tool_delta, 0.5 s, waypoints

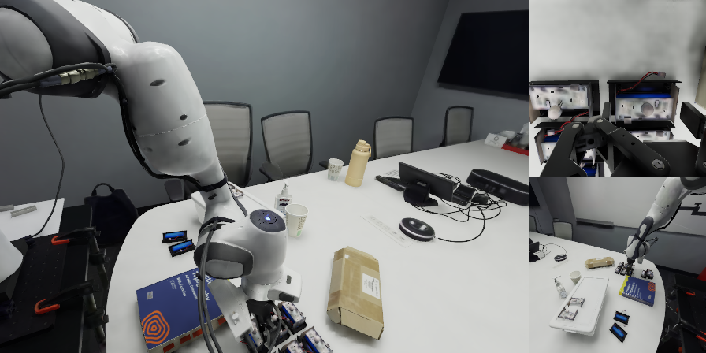R 29 632 399, 0 100 0, -55 0 84, 82. Camera 664, 4 45 89, 100 -8 0

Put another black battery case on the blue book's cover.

R507531448500500502499
